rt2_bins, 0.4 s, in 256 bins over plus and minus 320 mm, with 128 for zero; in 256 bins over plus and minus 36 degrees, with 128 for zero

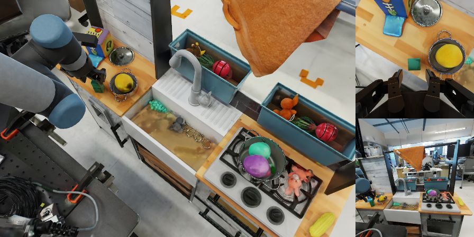R 557 149 91, 18 17 -97, 52 -85 -5, 47. Camera 358 -390 772, 35 29 -89, 64 -77 0

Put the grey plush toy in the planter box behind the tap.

0 126 126 135 137 134 130 114
